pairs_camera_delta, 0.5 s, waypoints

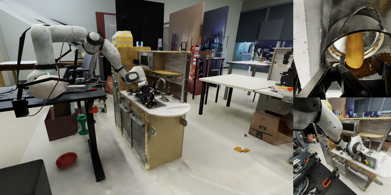R 32 64 1272, 33 94 2, 75 -27 61, 55. Camera 508, 0 -95 -31

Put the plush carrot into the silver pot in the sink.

position x=-20 y=-66 z=-11 rotation rx=+0.1 ry=-0.2 rz=+0.1 grip=+29
